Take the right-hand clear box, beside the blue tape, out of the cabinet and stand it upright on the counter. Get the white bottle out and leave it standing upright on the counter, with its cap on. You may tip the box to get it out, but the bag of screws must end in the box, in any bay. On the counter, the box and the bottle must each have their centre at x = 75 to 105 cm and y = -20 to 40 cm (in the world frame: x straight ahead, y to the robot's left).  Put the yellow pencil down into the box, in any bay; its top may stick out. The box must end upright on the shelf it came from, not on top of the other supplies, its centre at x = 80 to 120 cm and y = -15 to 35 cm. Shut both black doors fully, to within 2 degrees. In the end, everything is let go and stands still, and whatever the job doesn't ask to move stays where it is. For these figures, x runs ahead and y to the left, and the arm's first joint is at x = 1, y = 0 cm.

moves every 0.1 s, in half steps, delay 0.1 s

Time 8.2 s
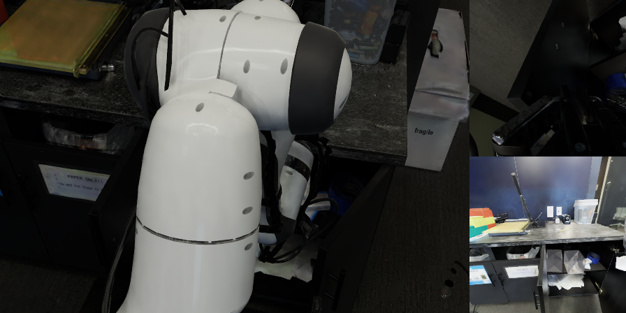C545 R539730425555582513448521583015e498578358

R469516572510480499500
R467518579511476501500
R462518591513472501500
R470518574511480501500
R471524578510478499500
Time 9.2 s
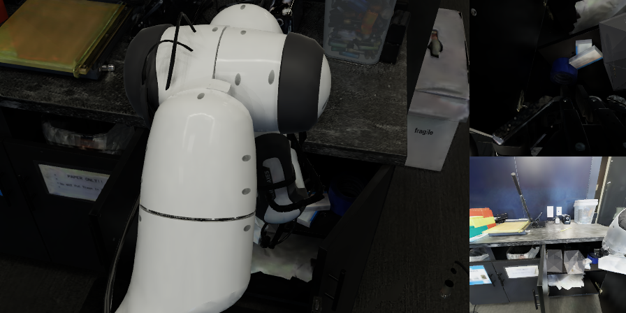C545 R529734451549578540425513565015e496589368

R485544585511476501500
R492554589511476501500
R497560592511476501500
R501558584511478503500
R504562586511478503500
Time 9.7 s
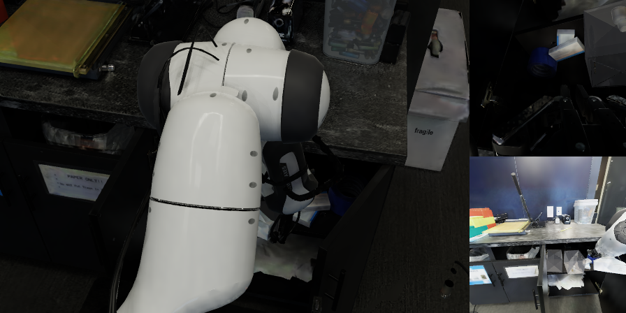C545 R528741464543573553416512553015e498599374

R505566590513476503500
R504560586511478501500
R503558584511480501500
R504554578511484501500e561590513
R500548570509484504500e562584507
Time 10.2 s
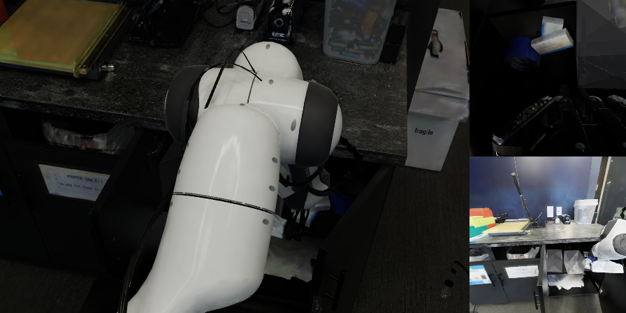C545 R528751478534569563408510539015e505612378

R504540561509488504500
R509530551508490500500
R508524546506492498500
R502520541506492498500
R499516537504492499500e534544495
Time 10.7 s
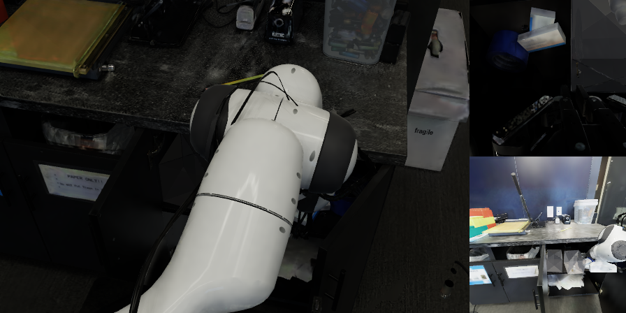C545 R530756484531567568407508535015e511621379

R498516533504492499500e536542495
R504516530502494499500
R507516527504494499500
R506512523
R501508520
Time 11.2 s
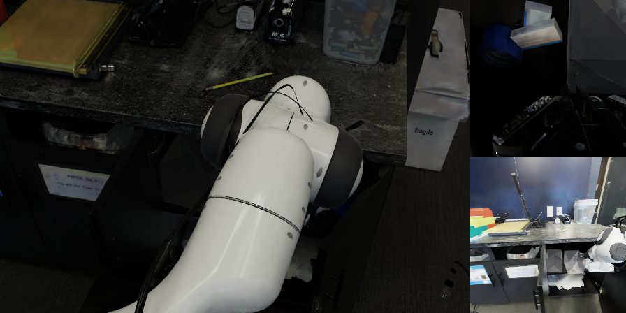C545 R530759487529566570405508531015e513626379

R500504516
R499502513
R499500511
R501500510
R502502508
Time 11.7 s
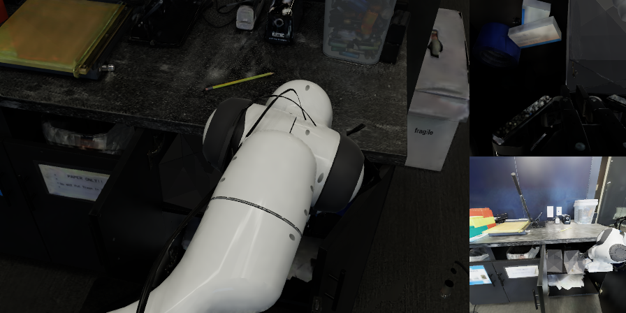C545 R529759489528565571405508530015e514628379

R503502503
hold
hold
hold
R496500499
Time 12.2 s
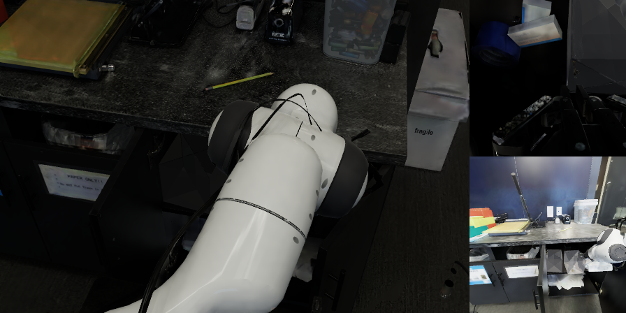C545 R530759489528565571405508530015e515629378

hold
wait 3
R503516503501502502508
R506532507503502503508
R510546514504504507506
R513554519506506509500
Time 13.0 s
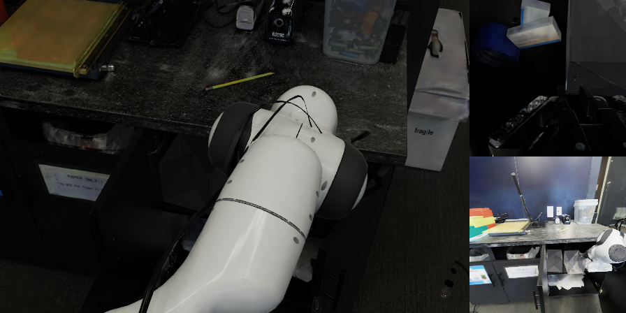C545 R530762490528565571405508530024e516632378

R514548523507508511500
R513540526507508511500e514572492
R511532528506506509500e513566493
R512526530506506509500
R511522526504504507500
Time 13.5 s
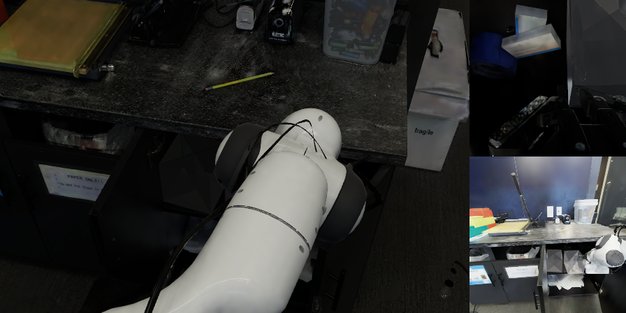C545 R532768493527564572406503533024e517642378

R510520524503502505500
R506514517
R503510512
R502506508
R500502506
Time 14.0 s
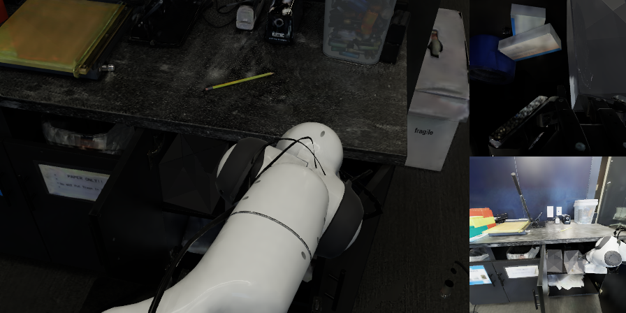C545 R533771495526564572406500534024e517647377

R499502504500500500476
R499502502500500500476
R500502500500500500480
R502502499500502500489
R503506495
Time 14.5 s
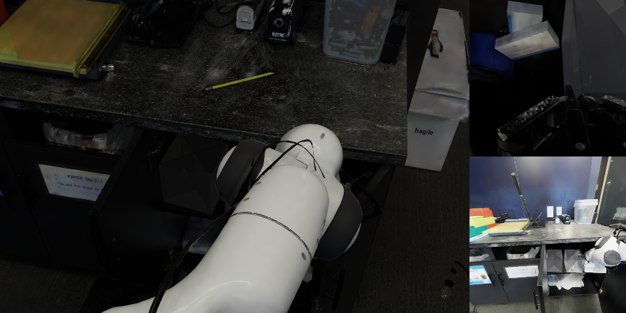C545 R533770496526564573406500534004e517648377

R503506495
R503506495
R503506495
R503506495
R503504495
R503506495
R493498498501506502496
R484492502501510504496
R470484504502512506496
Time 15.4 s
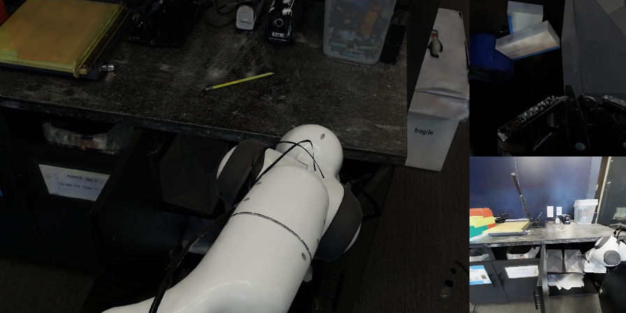C545 R533770497527564572407499536004e517648377

R456474507503514505496
R450460490503512505496
R445444473503510505496
R451428447501508504496
R462412427501508504496
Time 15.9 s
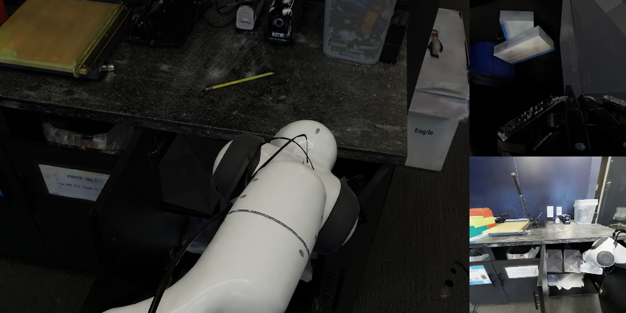C545 R527770494531564570410497543004e516643378

R473402412503520503496
R481396404505532503496
R486404421505530503496e509364481
R483408420506536500496e503378479
R483410418507544502496
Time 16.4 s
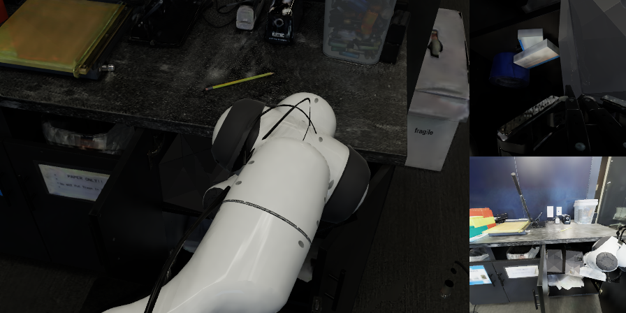C545 R524764480541565564417497556004e516627378

R484412409506550500496
R480410408508552500496
R480406408510554497496
R481404412512554497496e483412482
R482404414512554497496e483420482
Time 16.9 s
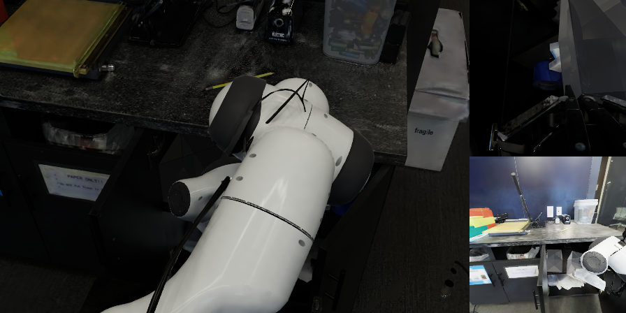C545 R521759462560567544441499581004e515618376

R482406416514554496496
R488408414514556496496
R490408416513556495496
R490394416513556495496
R487380417515554494496
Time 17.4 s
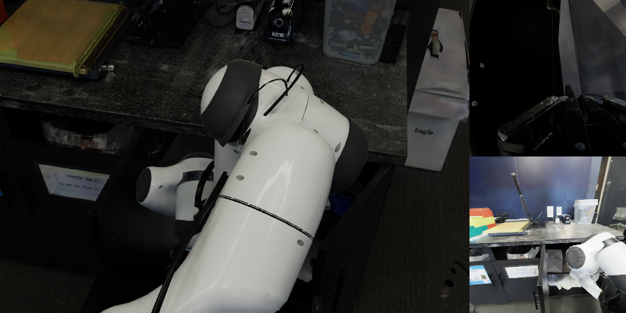C545 R517751442573566516477502597004e513610375

R486352421515550494496
R486328423516546492496e483374444
R497352449516530492496
R501342456516522492496
R503334456516518490496
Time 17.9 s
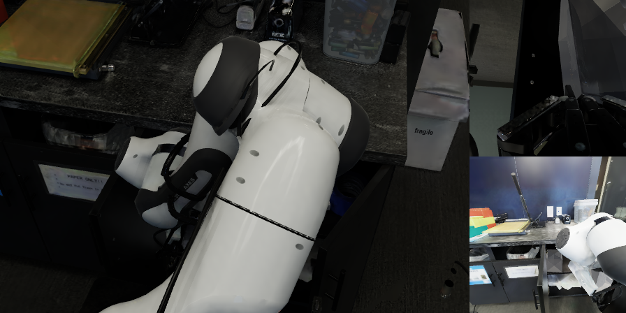C545 R512734431575566499500502600004e512599370

R505360466514514490496
R504342468516512490496
R502328467513510488496
R504354476513506488496e441386418
R506338474513506486496e425376402
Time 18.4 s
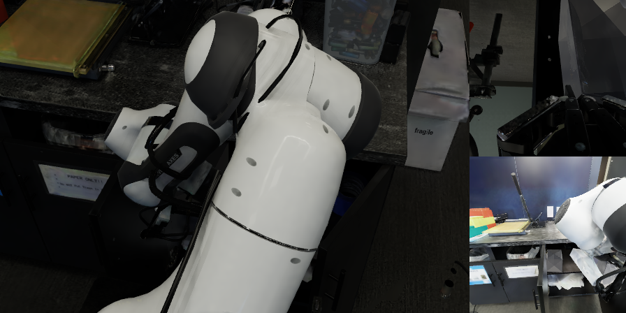C545 R510715424574567492510501599004e509585361

R505328470512506489496
R501356479512502491496
R502340485514502490496
R506330484514504490496
R512360489512502491496
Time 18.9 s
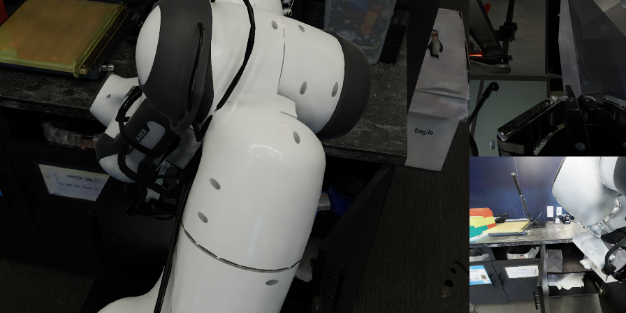C545 R508695419574566487516501599004e501572350

R514394496514500490496
R515430500514498490496
R511456501513498493496
R509464504511498493496
R508464506511498493496
